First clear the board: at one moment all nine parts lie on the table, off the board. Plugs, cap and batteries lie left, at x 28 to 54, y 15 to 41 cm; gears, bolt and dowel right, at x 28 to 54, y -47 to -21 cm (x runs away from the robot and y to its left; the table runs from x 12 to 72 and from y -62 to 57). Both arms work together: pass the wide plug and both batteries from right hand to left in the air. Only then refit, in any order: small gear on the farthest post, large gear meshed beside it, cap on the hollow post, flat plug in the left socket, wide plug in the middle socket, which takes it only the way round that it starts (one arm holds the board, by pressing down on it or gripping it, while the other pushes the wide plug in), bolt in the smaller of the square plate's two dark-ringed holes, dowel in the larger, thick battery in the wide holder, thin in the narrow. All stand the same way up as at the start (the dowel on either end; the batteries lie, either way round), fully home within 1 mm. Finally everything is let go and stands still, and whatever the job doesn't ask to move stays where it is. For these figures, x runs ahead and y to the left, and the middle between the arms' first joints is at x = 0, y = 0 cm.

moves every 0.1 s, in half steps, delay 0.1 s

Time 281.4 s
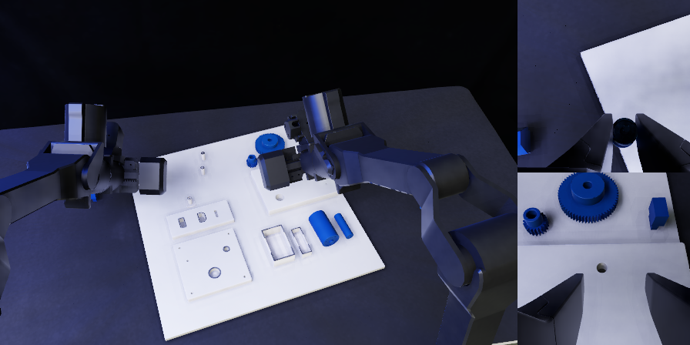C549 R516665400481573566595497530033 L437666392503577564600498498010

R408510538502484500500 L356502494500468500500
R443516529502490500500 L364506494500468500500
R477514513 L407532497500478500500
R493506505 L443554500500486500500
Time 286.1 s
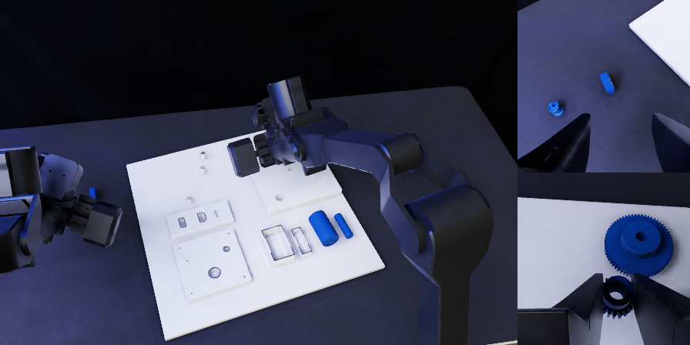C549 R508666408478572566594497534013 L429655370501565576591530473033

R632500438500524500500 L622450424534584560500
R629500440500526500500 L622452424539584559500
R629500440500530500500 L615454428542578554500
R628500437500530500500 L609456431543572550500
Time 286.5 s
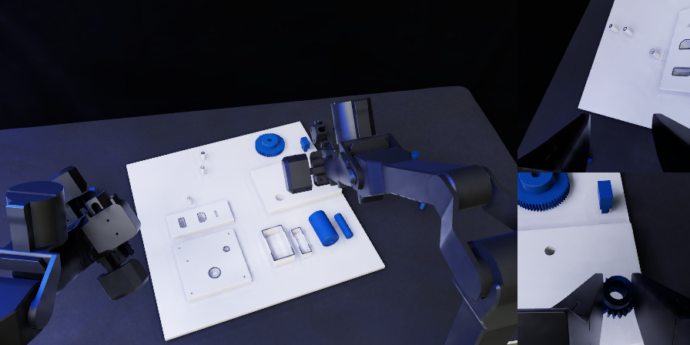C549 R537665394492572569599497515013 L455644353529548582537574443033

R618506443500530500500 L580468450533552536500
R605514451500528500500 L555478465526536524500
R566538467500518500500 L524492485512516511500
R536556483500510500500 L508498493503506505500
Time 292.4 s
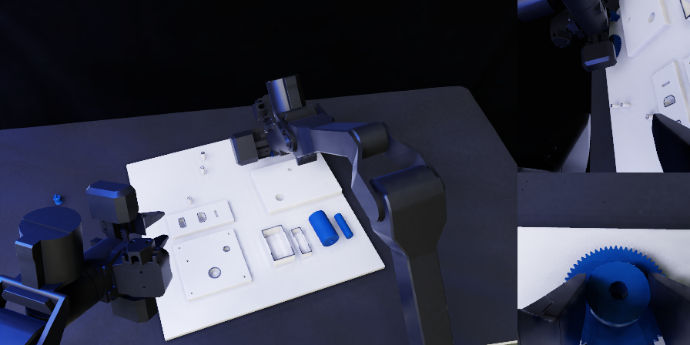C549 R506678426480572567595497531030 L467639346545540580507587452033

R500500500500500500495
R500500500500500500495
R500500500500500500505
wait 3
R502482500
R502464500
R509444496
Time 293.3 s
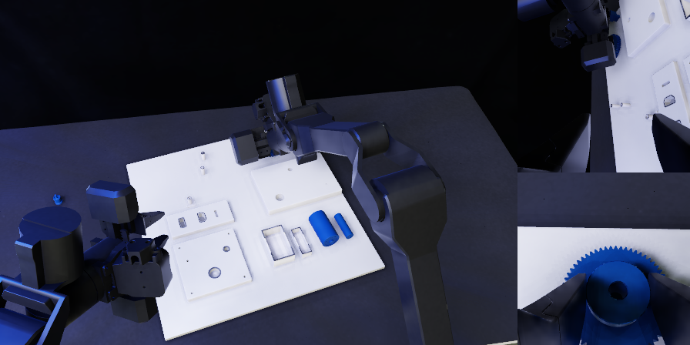C549 R506677426480572566595497531030 L467639346545540580507587452033

R516432493500502500500
R549452482500508500500
R578474471500514500500
R609496458500520500500
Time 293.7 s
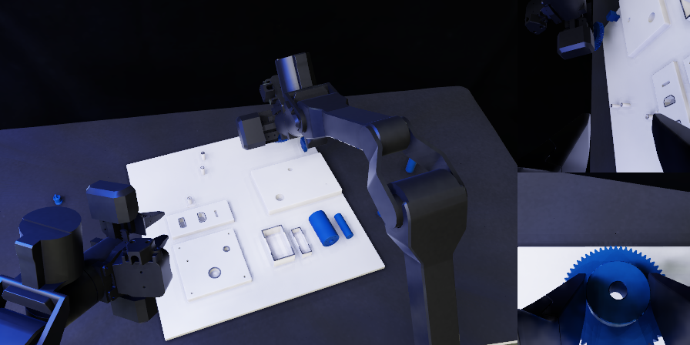C549 R515666423483572567596497527030 L467639346545540580507587452033

R625498451500522500500
R630500448500524500500
R630500448500526500500
R616508455500524500500
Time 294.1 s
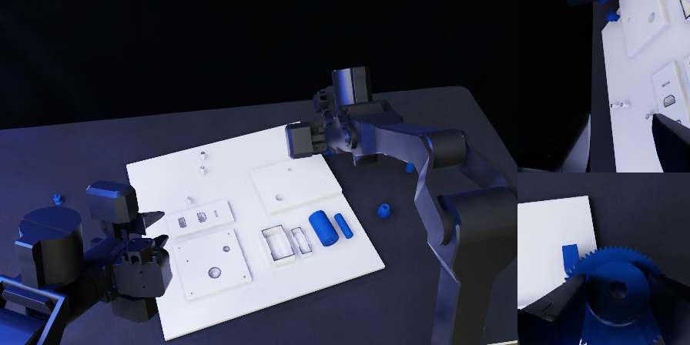C549 R540665412495572569599497510030 L467639346545540580507587452033

R598516462500522500500
R562540476500514500500
R533558487500508500500
R511562494
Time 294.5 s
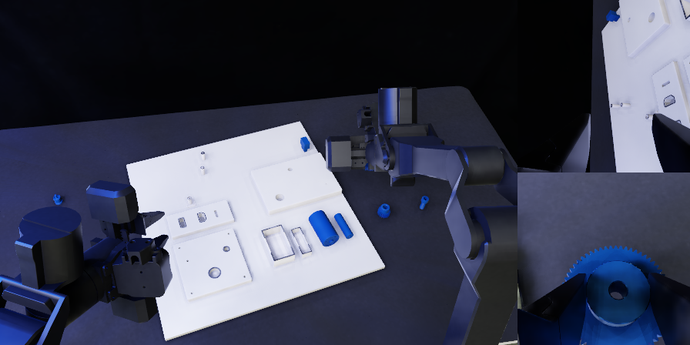C549 R554670407502572570600497500030 L467639346545540580507587452033

R504556499
R498536500
R498522500
R500510500
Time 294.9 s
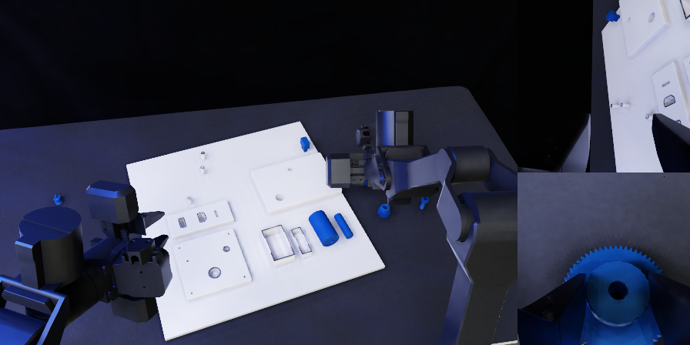C549 R554679407502572570600497499030 L467639346545540580507587452033

R500504500
hold
hold
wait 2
R500498500500500500522
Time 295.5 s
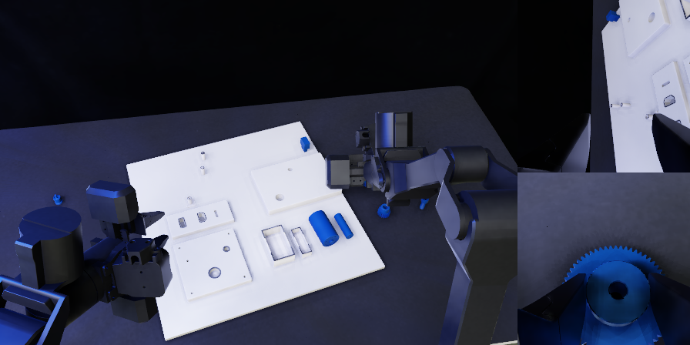C549 R554680407502572570600497499030 L467639346545540580507587452033

R500496502500500500522
R500498500500500500514
hold
R501480488
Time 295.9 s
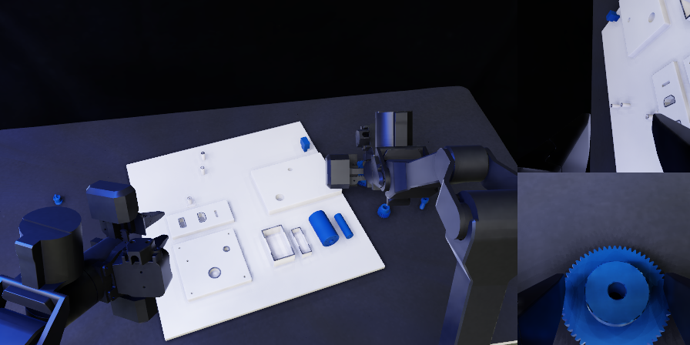C549 R554680407502572570600497499051 L467639346545540580507587452033

R499462475
R496440450500498500500
R490426432500496500500
R467446405500486500500
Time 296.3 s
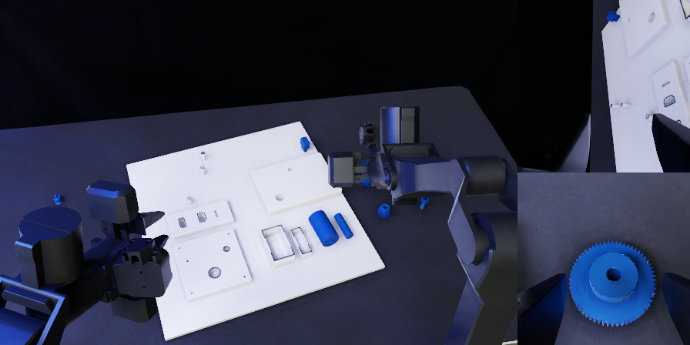C549 R554669398502572570600497500051 L467639346545540580507587452033

R448474389502478500500
R432496377502470500500
R430498377504468501500
R434504388504468501500
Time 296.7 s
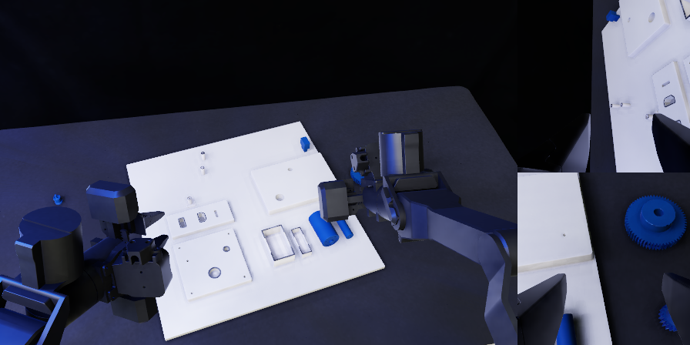C549 R542665375489570570598498518051 L467639346545540580507587452033

R442508400502468498500
R460512440502478498500
R473518472502486500500
R487512493
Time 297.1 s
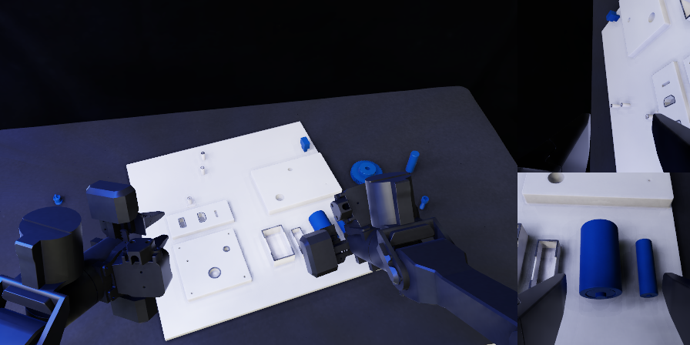C549 R533667362478569569594497534051 L467639346545540580507587452033

R497504497
hold
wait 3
R496516509
R490534520
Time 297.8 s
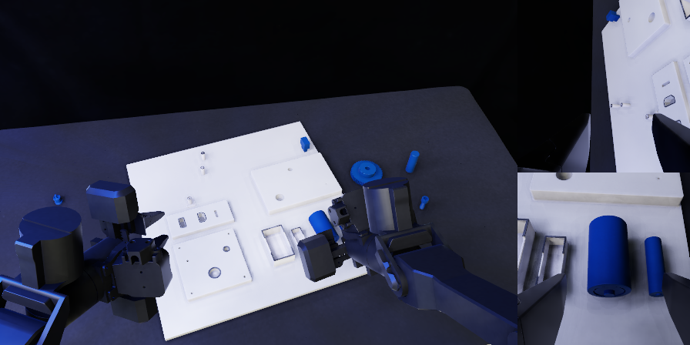C549 R533669362477569568594497535051 L467639346545540580507587452033

R488544528
R488546528
R492538521
R495526515
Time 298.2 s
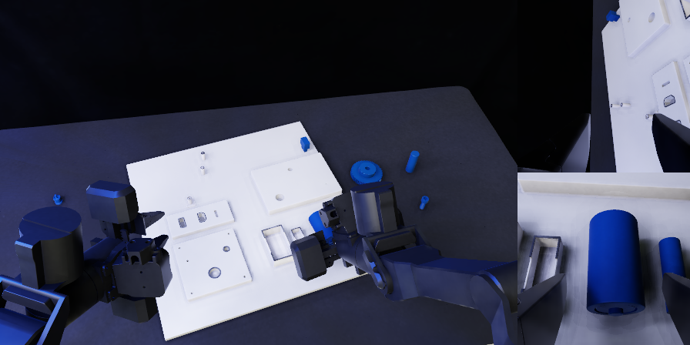C549 R530676367476569568594497535051 L467639346545540580507587452033

R498512508
R499504504
hold
hold
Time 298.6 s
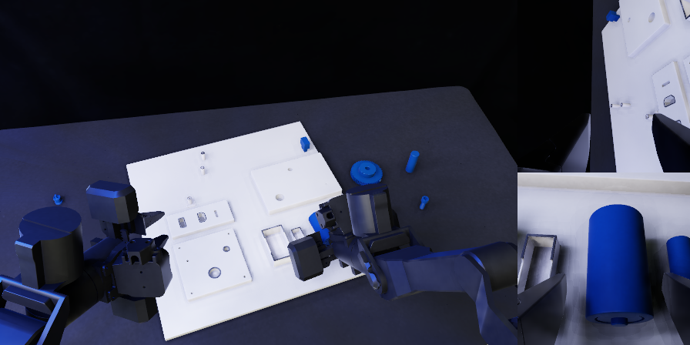C549 R530679368476569568594497535051 L467639346545540580507587452033

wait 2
R500502500500502500474
R500502500500502500474
R500500500500500500486
hold
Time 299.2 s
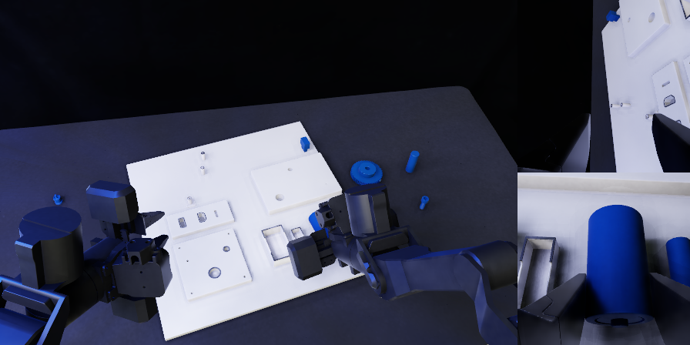C549 R530679368477569569594497534030 L467639346545540580507587452033

R500498500500500500495
R500502498498502500495
R500498500500500500505
hold
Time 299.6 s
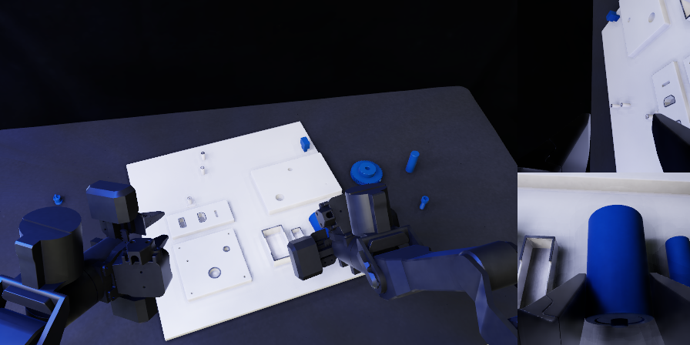C549 R530679368478569568594497534030 L467639346545540580507587452033

hold
hold
R500486500
R500472500
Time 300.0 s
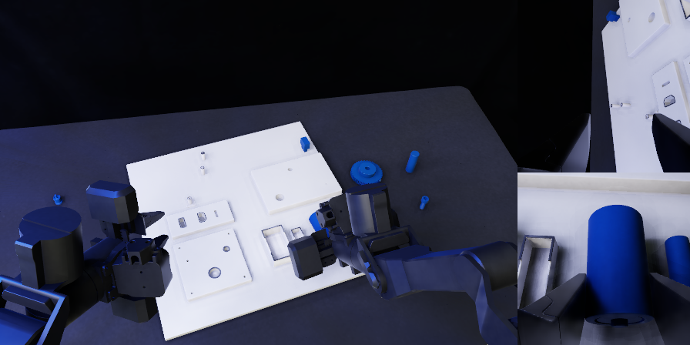C549 R530678368477569568594497534030 L467639346545540580507587452033

R498448500502498500500
R498430500
R483428492509484494500
R466432489517468487500
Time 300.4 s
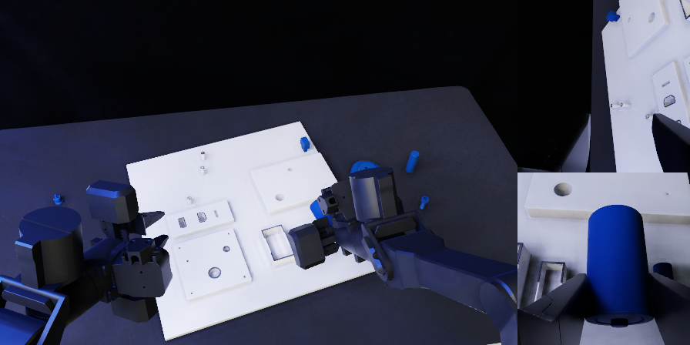C549 R530668368476569569593496536030 L467639346545540580507587452033

R439442477532444474500
R420448471544430468500
R407450466555422465500
R406448464561420464500
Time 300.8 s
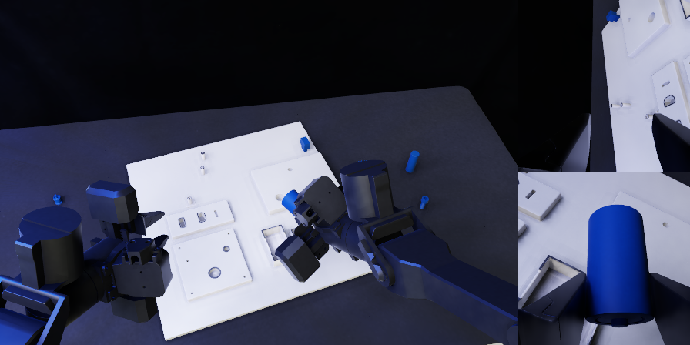C549 R517657364459558570569470566030 L467639346545540580507587452033

R404448461567422465500
R402448461570424468500
R413454465567436473500
R423458469562444476500
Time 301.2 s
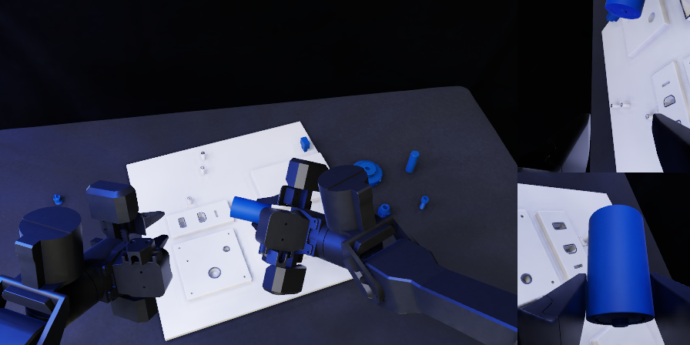C549 R495645356429537560514424563030 L467639346545540580507587452033

R445470480546462485500
R462478486533476491500
R483490494515490497500
R495496497504496499500
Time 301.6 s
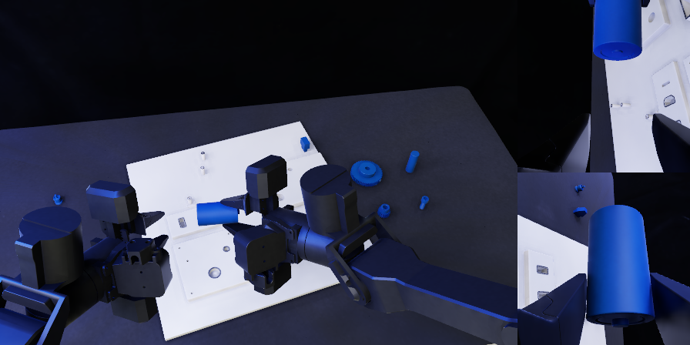C549 R487641354421530554497411545030 L467639346545540580507587452033

hold
hold
hold
hold
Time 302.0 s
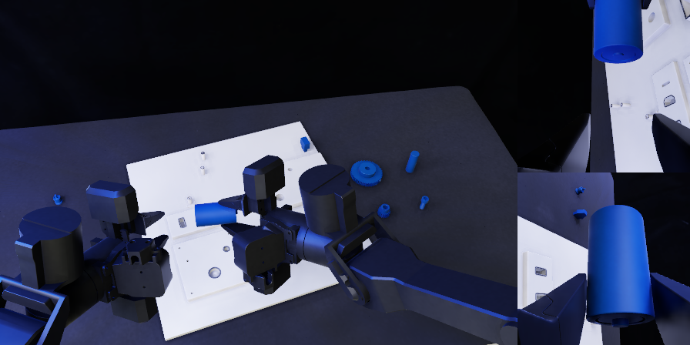C549 R487641354421530553497411545030 L467639346545540580507587452033

L517502508501506496519
L534504513502512492519
L547506518502518490509
L553508519502520490500
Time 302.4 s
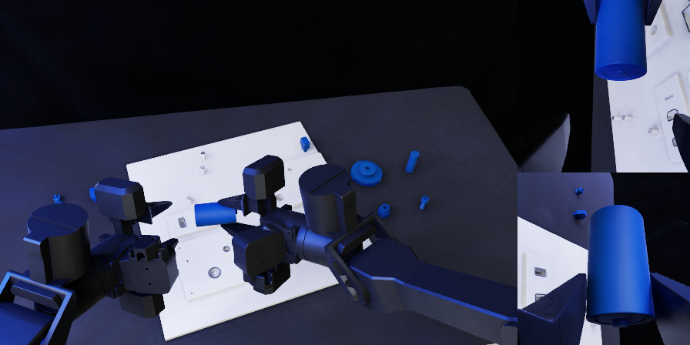C549 R487641354421529553497411545030 L472640348552538577507587452052

L551508519502520492500
L549506519502518492500
L536506514501512494500
L525504509501508496500
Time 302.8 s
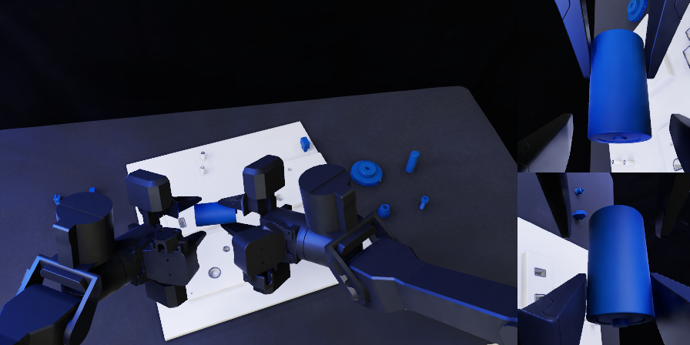C549 R487641354421529553497411545030 L481641352562533571507588452052

L511502504
L503500503
hold
hold
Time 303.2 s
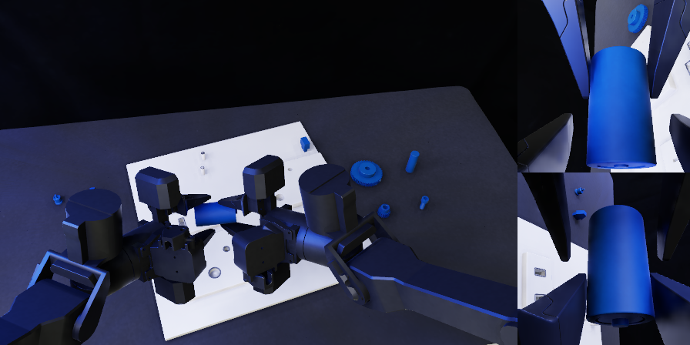C549 R487641354421529553497411545030 L483641352564533570507588452052

hold
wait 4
L500500500500500500474
L500500500500500498474
L500500500500500500486
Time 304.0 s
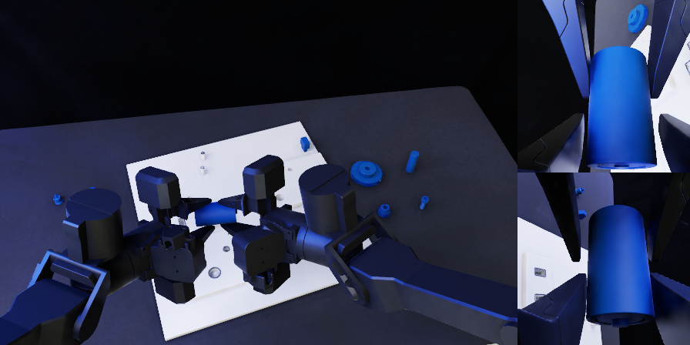C549 R487641354421530553496411545030 L483641352564533570507588452030

hold
hold
hold
L500502500500500500506
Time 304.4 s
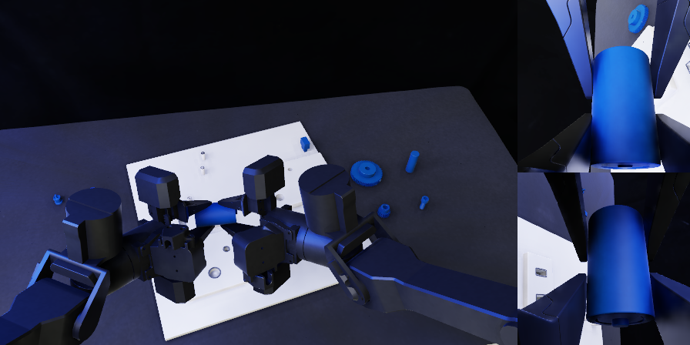C549 R487641354421530553497411545030 L483641352564533570507588452030

hold
hold
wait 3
R500500500500500500522
R500500500502500500522
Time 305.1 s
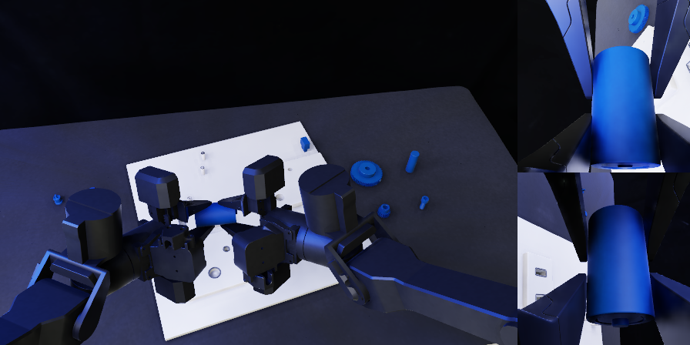C549 R487641354421529553497411545033 L483641352564533570507588452030

R500502500500500500515
hold
hold
hold
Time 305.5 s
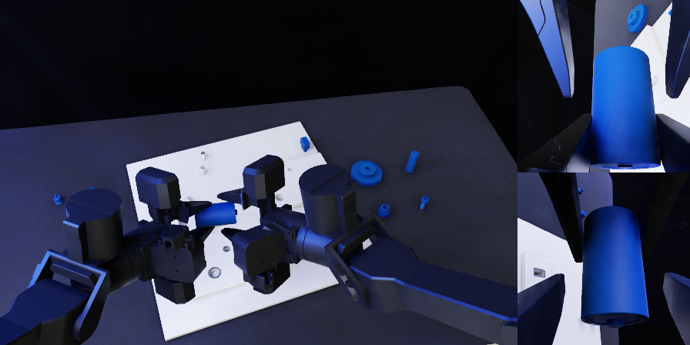C549 R487640354420529553497410544053 L483642352564533569507587452030

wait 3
R515498499500506498500 L481498494500494502500
R531496498501512494500 L464496488499486506500
R556500498493520492500 L446502493490476500500
R572504499487528493500 L441510500481470494500
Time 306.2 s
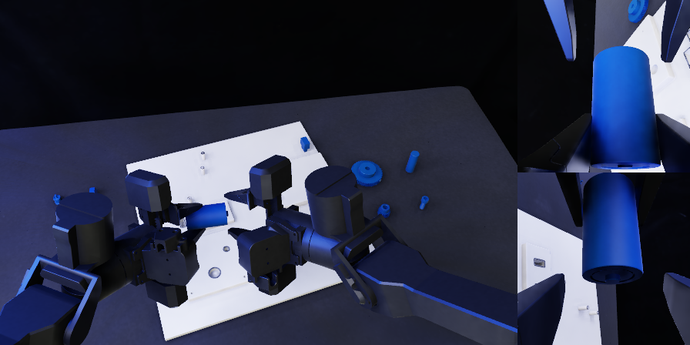C549 R493640353425532559497411545053 L477641351557536574509587451030

R577518504472534504500 L427526517468456477500
R575532512460540516500 L420536530456446464500
R586546520447552528500 L405546541451432451500
R595554522438562534500 L396550545450424445500
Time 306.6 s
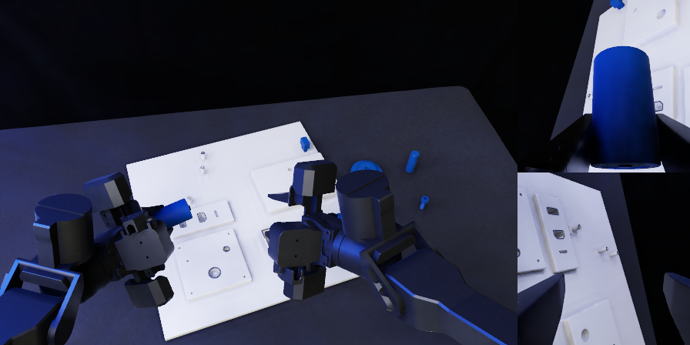C549 R506644355438541567515422561053 L464647354540545579540570440030

R601558524436570540500 L394554545455420441500
R601560524438574542500 L394552547459418442500
R603560524443578545500 L394554545465418443500
R601558524447580546500 L397552544471416445500
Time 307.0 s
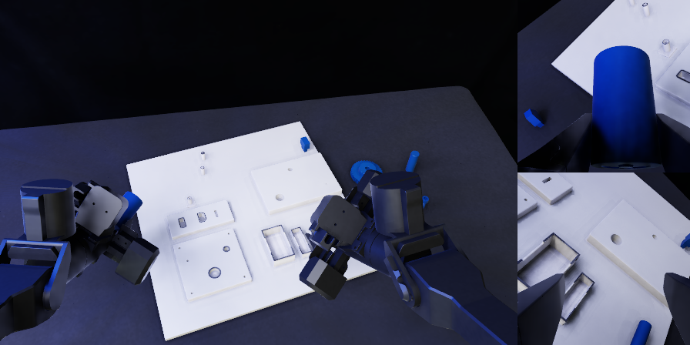C549 R529657359463559572571468563053 L441659364512562578592522469030

R581558523459568540500 L417554534478432459500
R562558525469554532500 L439556526486448468500
R530546521482530517500 L468562516493474484500
R510534519492514507500 L486564509497490493500
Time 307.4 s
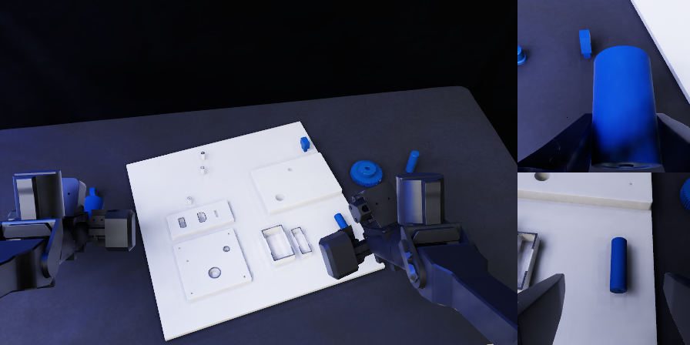C549 R542667364478569569594497533053 L428670369498570571600498506030

R498518510 L495558503
R502506502 L498548502
L500530502
L500520500
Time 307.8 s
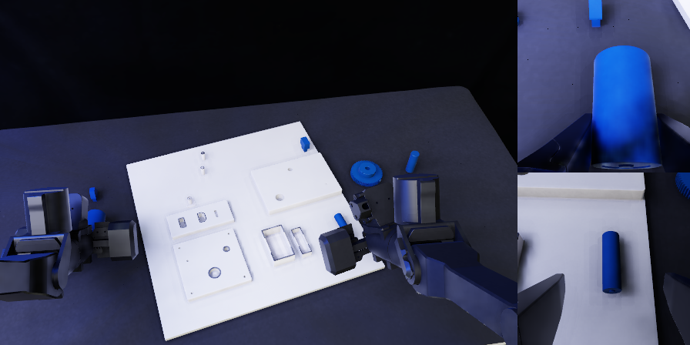C549 R542670365479570569595497532053 L428680370497570571600498506030

L502506502
hold
hold
hold
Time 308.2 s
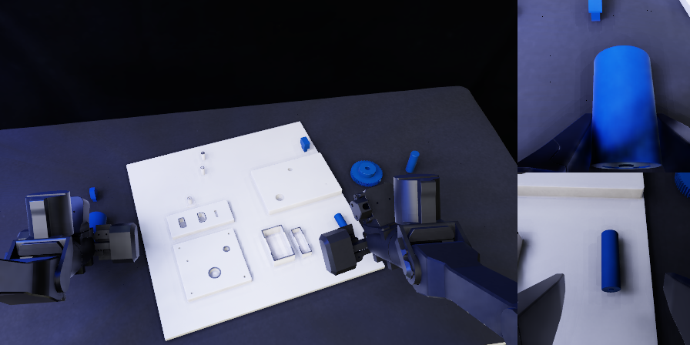C549 R542670365479570569595497532053 L428681370497570571600498506030

hold
R496518509500500500483
R494534519500500500483
R493546525500500500495
R492548529500502500508
R493540523
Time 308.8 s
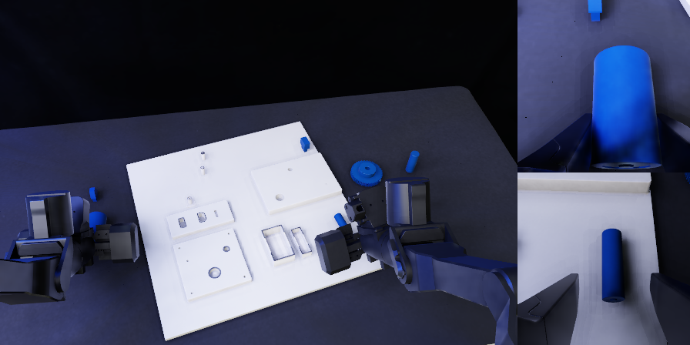C549 R540677369478569569595497532038 L428681370497570571600498506030

R493528515
R497514505
R500504502
hold
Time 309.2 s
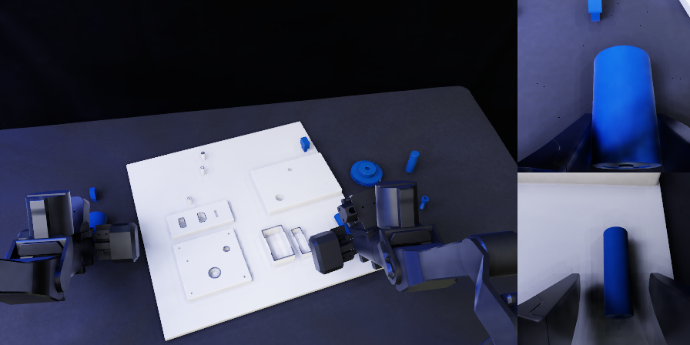C549 R539681371479569569595497532037 L428681370497570571600498506030

hold
hold
hold
R500502500500500500472 L500502498500500500522
R500502500500500502472 L500500500500500500522
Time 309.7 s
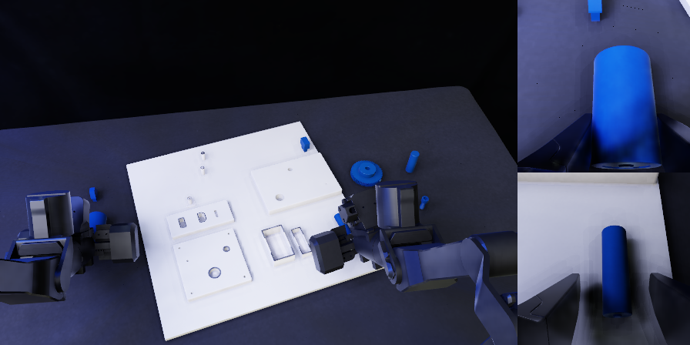C549 R539681371479569569595497532024 L428681370497570571600498506038

R500500500500498500485 L498502500500500500514
L498496502
hold
hold
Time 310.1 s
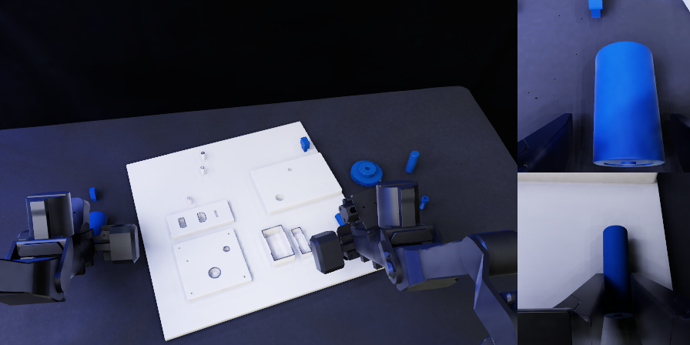C549 R540681371479569569595497532012 L428681370497570571600498506052

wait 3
L500484490
L503468478
R500486500 L504440462
R500470500 L507422448500504502500
